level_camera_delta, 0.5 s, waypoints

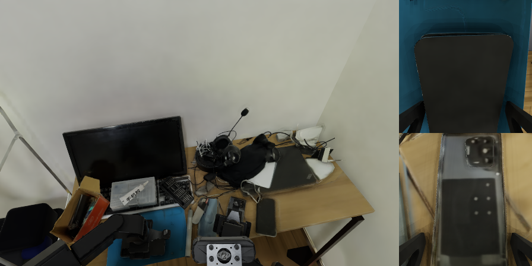R 120 935 389, 15 84 52, 96 0 -28, 87. L -213 924 311, 3 100 3, 4 3 -100, 83. Camera 946, -1 72 69, 100 1 0

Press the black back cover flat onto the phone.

R501502498499500500501 L495480500498500500501
